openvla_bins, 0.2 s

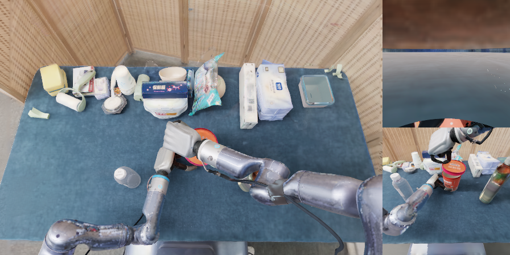R -24 41 692, 1 33 95, -94 -32 12, 1, tips -21 102 110, -37 114 130, -34 79 81, -47 80 67, -56 85 47. L -2 95 812, 96 -15 24, -24 -91 35, 94, tips 29 67 137, 39 155 134, 33 86 75, 49 85 63, 61 85 46. Camera 828, 1 -36 -93

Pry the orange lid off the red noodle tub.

132 161 120 144 114 120 0 128 128 128 128 128 128 128 128 128 128 128 128 128 128 128 128 128 128 128 128 128 251 128 127 128 128 129 128 128 128 128 128 128 128 128 128 128
